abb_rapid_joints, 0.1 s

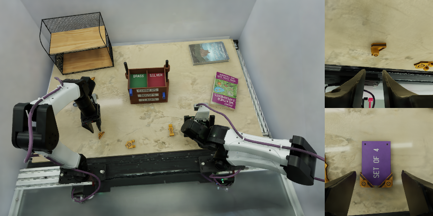R joints 59 45 18 -34 43 50, 166 -214 57, 75 -5 -66, -6 -100 2, 79. L joints -9 93 58 -64 3 -19, 190 253 66, -18 -3 -98, 18 -98 0, 30. Camera -166 -35 902, 47 -3 -88, -8 -100 -1
T_ROB_R: MoveAbsJ [59.1,44.9,18.3,-34.5,42.8,50.3], vmax, fine, tool0;
T_ROB_R: g_MoveTo 78.6;
T_ROB_L: MoveAbsJ [-8.9,93.0,57.8,-63.7,2.9,-19.4], vmax, fine, tool0;
T_ROB_L: g_MoveTo 29.5;

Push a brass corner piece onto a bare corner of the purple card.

T_ROB_R: MoveAbsJ [55.7,47.7,16.4,-27.2,41.3,46.7], vmax, fine, tool0;
T_ROB_L: MoveAbsJ [-9.5,94.0,55.6,-60.9,3.2,-20.6], vmax, fine, tool0;
T_ROB_L: g_MoveTo 29.7;
